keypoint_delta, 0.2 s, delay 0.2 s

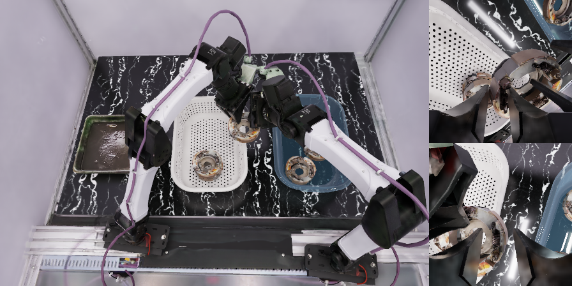R 93 760 499, -30 65 69, 95 18 25, 41. L 31 779 512, 43 90 -1, 66 -33 -67, 26. Camera 973, -4 88 48, 100 4 0

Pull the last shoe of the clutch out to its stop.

R498508502496502494504504497 L500500500483508517517492483
